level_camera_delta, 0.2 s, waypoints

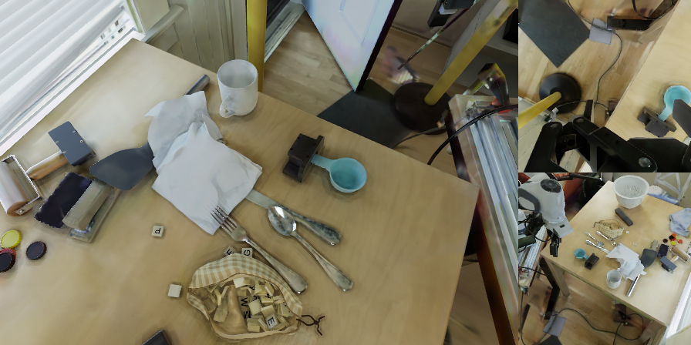R 239 255 400, 13 99 9, -2 9 -100, 89. Camera 535, 0 89 45, 100 0 0

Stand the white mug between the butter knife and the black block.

R460513512498501503500
